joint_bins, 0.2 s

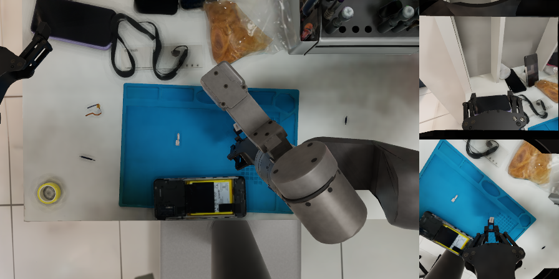R joints 69 27 -104 -110 126 32 -62, 306 6 56, 20 17 -96, 63 -78 -1, 14. L joints 19 15 -23 -110 -15 23 -32, 463 326 160, 92 -26 -29, -26 -96 4, 72. Camera 306 60 618, -1 1 -100, -1 -100 -1

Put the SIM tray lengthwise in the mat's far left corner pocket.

131 118 128 140 120 142 142 35 128 128 128 128 128 128 128 255
